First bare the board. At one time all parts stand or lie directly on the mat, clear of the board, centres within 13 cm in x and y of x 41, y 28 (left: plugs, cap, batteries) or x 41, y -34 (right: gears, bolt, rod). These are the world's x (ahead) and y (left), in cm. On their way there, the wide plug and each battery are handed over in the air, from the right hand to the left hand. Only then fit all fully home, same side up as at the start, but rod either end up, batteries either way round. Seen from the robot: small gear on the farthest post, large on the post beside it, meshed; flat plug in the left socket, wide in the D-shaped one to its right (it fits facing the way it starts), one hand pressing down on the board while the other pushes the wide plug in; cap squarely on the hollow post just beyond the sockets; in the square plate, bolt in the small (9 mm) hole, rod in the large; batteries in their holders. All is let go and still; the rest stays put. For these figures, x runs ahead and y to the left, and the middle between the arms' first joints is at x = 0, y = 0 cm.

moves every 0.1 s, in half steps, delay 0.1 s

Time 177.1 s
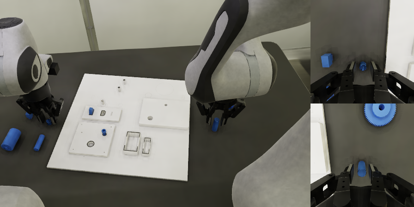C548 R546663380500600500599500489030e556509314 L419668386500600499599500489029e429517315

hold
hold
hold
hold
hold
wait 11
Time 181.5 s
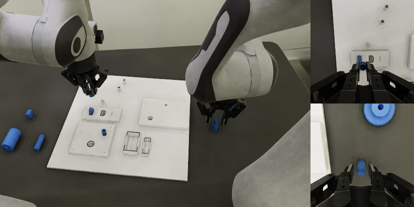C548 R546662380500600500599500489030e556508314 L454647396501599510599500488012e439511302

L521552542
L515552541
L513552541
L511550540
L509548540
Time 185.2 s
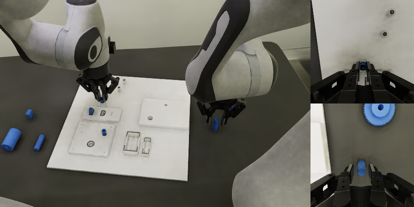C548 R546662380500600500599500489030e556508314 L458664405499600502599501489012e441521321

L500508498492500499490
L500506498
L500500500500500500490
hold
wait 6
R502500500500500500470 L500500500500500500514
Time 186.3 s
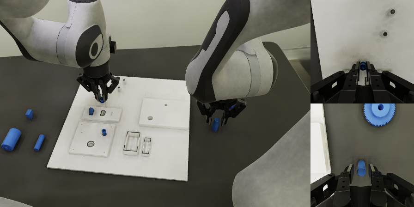C548 R546662380500600500599500489030e556508314 L458664405499600500599501489012e441522322

R502500500500500500470 L500500500500500500513
R502500500500500500474 L500500500500500500513
R500500500500500500484
R500500500500500500485 L501476504
R500500500500500500485 L501454504
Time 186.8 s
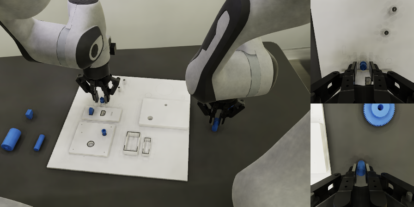C548 R546662380500600500599500489015e556508313 L458665404499600499599501489025e441522322

R500482500500500500485 L480438499
R500462500 L457424489
R494438499 L429434476
R486416498 L409448464
R480404497 L400462455
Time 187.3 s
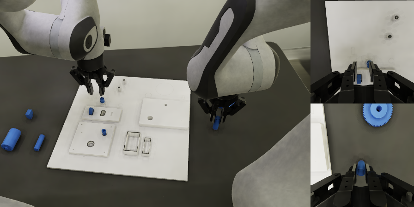C548 R546659380501600498599499489015e558508310 L453658406498600502600502490025e440519318

R483424495 L428474457496502497500
R460440487 L434478458497502495500
R437456479500500502490 L436478461497502493500
R416464471 L424476459497504493500
R429476476 L441478466499502496500
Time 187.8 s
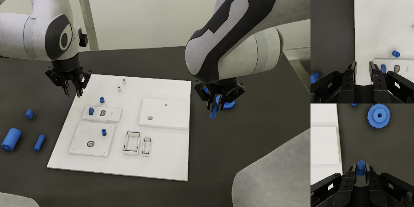C548 R542647380501600499599499489015e562506297 L437656402497600500600503491025e435516314

R419482478 L437476465
R411488477497500506490 L435476465499502494500
R397492474495500505490 L427476463499504494500
R415494477495500505490 L441478468499504494500
R410496479 L437480467
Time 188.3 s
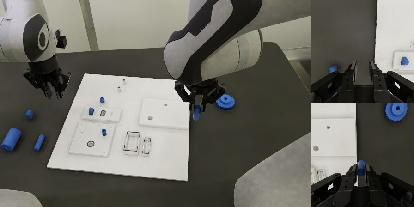C548 R528644376501600498599499490015e561506294 L422654398497600500600503491025e432515311

R408500478 L437480465499502494500
R397502476495502503490 L429480464499502494500
R412504481493502503490 L445480468
R408506480493502503490 L454494470501502494505
R406506480493502503490 L466508472501504494505
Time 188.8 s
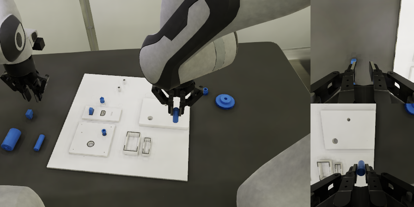C548 R514643373501600498599499490015e558506295 L408654395498600500600502491026e429514309

R394506478493502503490 L468522474501504494500
R412506479493500503490 L477520482
R408506478493500503490 L484526489
R404506478493502503490 L493530495
R395504474493502503490 L498534498
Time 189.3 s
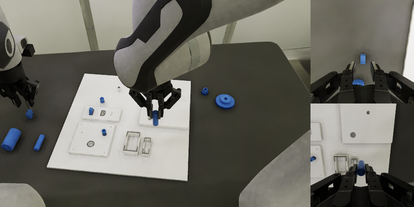C548 R500643370501600496600499490015e554506299 L403657391498600499600502490030e427515310

R411504477493502503490 L502528498
R407506476491500503490 L502518498
R405506476491502503490 L502508498
R393506474491502503490
R411506477493502503490
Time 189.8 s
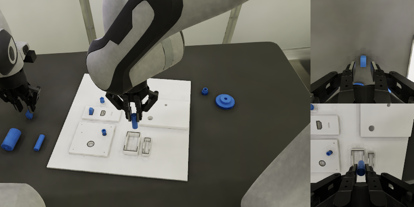C548 R486643367501600495600499490015e548507303 L402661391498600499599502490030e426517313

R407506474493500505490
R403506471491500505490
R394504470491502503490 L502498498
R409504472491502503490 L504498499
R409520476493502503490 L504498499
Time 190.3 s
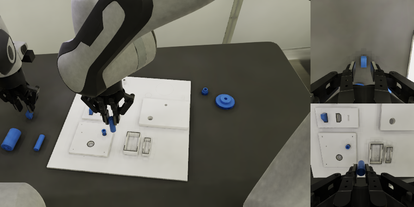C548 R471643364500600493600499490015e543509308 L402661391500600500599500489030e426517313

R412534481493502503490 L502498498
R429534486493500503490
R442540492
R454542498
R459544501
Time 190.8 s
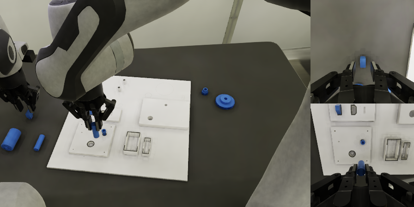C548 R461647362500600490600499490015e536512313 L403661391500600500599500489030e425517313

R463544502
R465544502
R467540501
R469532501
R472528499
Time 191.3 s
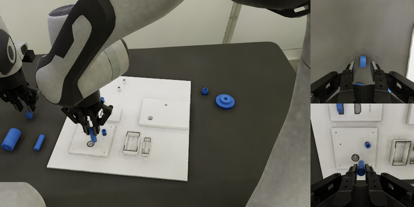C548 R459653363500599489599499490015e531515318 L403661391500600500599500489030e425517313

R472524499
R474520498
R476518496
R478516496
R480516497
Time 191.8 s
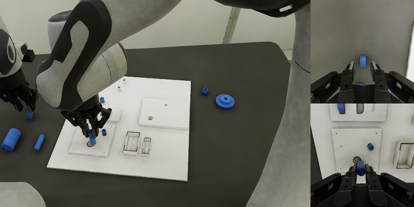C548 R457656364500599489599499490015e529516321 L403661391500600500599500489030e426516313

R480516497
R480516497
R480516497
R480514497
R480510497
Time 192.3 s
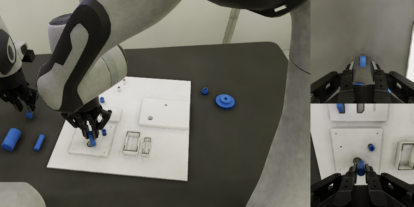C548 R457658364500599488600499490015e529517321 L403661391500600500599500489030e426516313

R480508497
R482506497
R485506495
R490504496
R496504497
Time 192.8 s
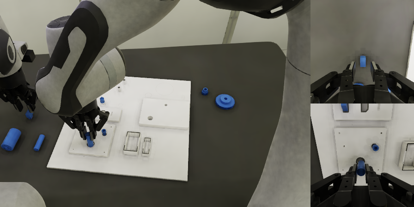C548 R455659363499599490600500490015e528518322 L403661391500600500599500489030e426516313

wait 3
R500504502502502500490
R501504504
R501504508
R502504511
R502502513
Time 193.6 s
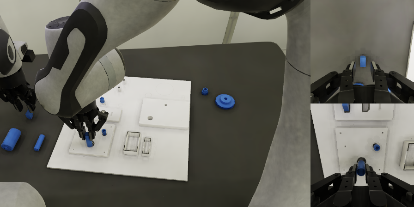C548 R455659363499600490599500490015e527518322 L403661391500600500599500489030e426516313

R504502515
R502502513
R500504510
R501504506
R499502506
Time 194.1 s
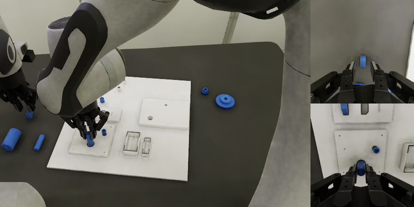C548 R455660365499600490599500489015e527518322 L403661391500600500599500489030e426516313

R501502506
R501502506
R500500500500500500490
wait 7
R500500500506498499490
R500502498511498498490
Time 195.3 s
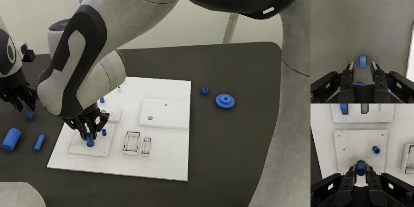C548 R455661365499600490599500489015e526519323 L403661391500600500599500489030e426516313

R500502498514498498490
R501502496514498500490
R501500496516500501490
R501500496516500501490
R500500498512500502490
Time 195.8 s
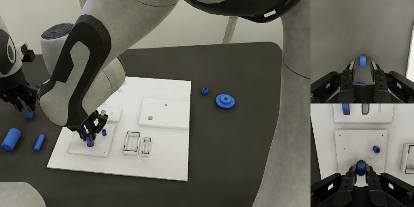C548 R455661364501600498599499490015e526518321 L403661391500600500599500489030e426516313

R500498498508500503490
R502496500
R502496500
R500500500500500500490
hold
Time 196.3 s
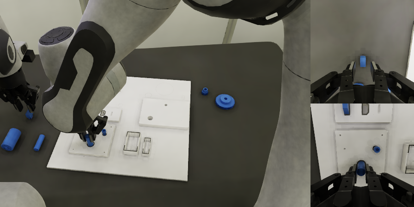C548 R455661364501600501599499490015e525518320 L403661391500600500599500489030e426516313

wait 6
R500500500500500500514
R500500500500500500513
R500500500500500500513
R500500500500500500505
R500480500
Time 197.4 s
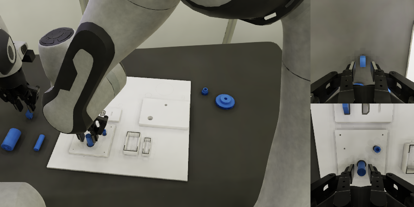C548 R455662363501600501599499490028e525518320 L403661391500600500599500489030e426516313

R500460502
R508434501 L499508504
R519414497 L501514508
R523420494 L501514508
R540428491 L500516510
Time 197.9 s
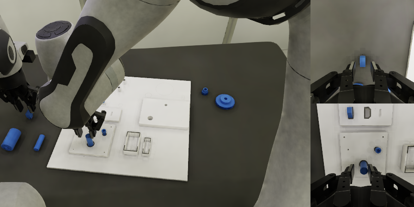C548 R454656365500600502599500490028e527517318 L403661391500600500599500489030e426517313

R553442487 L498516510
R562454484 L498516512
R563462486 L496516511
R557466487 L496514511
R549468486 L496512511
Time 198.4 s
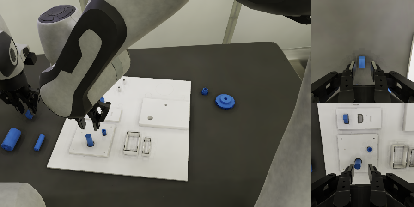C548 R458649365500600503599500489028e533513313 L403663391501600499599499489030e425517315

R543470485 L496512511
R541472485494498501500 L496514513
R541472487494498501500 L496516513
R542472489 L496516513
R540474489 L496516513
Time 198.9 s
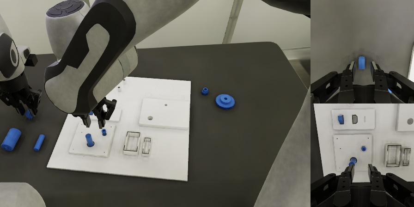C548 R462646365500600502599501489028e537511311 L403665390501600498599499489030e425518316

R535478488 L498512514
R529482487 L498510514
R525484486 L498506514
R524486488 L498506514
R520486489 L498506514
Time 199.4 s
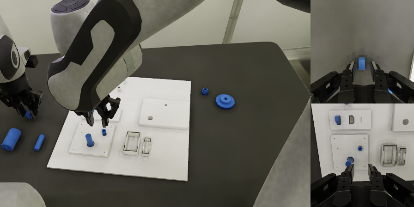C548 R464645364500600501599500489028e539510309 L403666390501600498599499489030e425519317

R514488492 L498506514
R507494495 L498506512
R501498496 L499504508
R496502497 L499502504
R496504499
